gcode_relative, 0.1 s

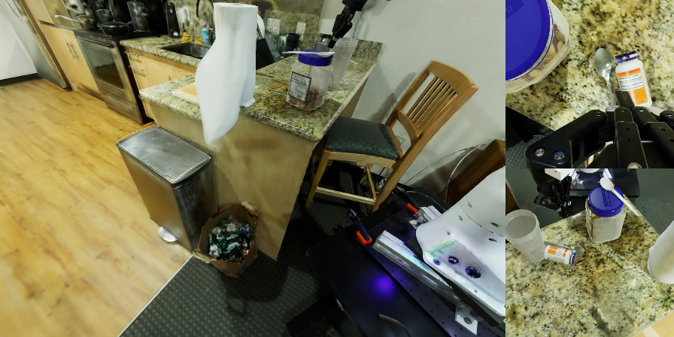R 653 -73 184, 20 16 -97, 85 -52 9, 1. Camera 20 599 325, 64 -38 -67, -46 -88 6

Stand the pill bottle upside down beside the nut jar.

G91 G1 X0.0 Y0.0 Z0.0 A0.0 B0.0 C0.0 S0.4
